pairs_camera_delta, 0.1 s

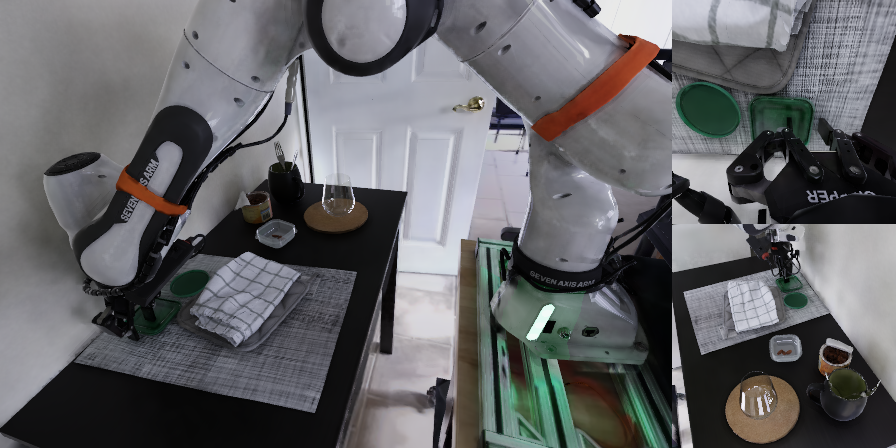R -374 195 670, -5 82 57, -25 55 -80, 40. Camera 521, -5 -84 -54

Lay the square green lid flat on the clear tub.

position x=-4 y=+3 z=+1 rotation rx=-0.3 ry=-0.5 rz=+1.3 grip=-4
